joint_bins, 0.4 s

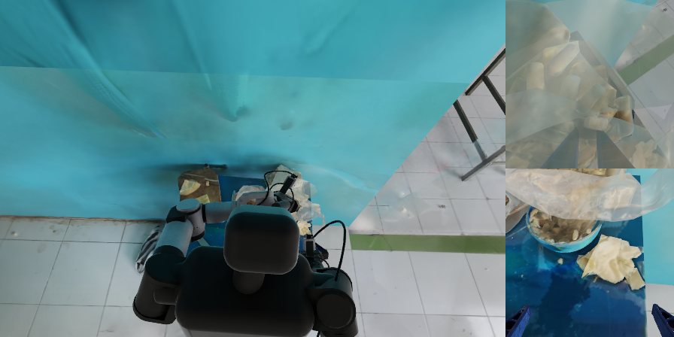R joints 47 -20 14 -143 -7 30 -88, 251 -215 89, 82 12 -56, 14 -99 -1, 103. L joints -66 15 -64 -88 27 62 31, 431 -176 128, 52 -47 -71, -53 -83 16, 17. Camera -134 -2 1277, 53 1 -85, 5 -100 3

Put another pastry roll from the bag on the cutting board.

128 128 128 128 128 128 128 255 124 130 132 121 133 136 128 33
